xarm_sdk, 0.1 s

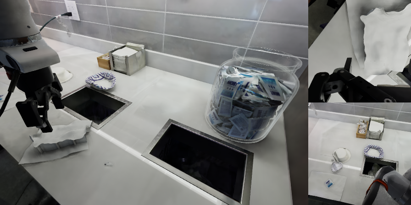R 327 -183 106, -1 0 -100, 71 70 -1, 88. Camera 233 -568 395, 66 45 -60, 57 -82 2
arm.set_servo_cartesian([327.4, -182.7, 105.7, -179.6, -0.3, 134.4])
arm.set_gripper_position(847)

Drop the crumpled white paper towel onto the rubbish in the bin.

arm.set_servo_cartesian([330.0, -184.9, 73.9, -179.7, -0.3, 134.9])
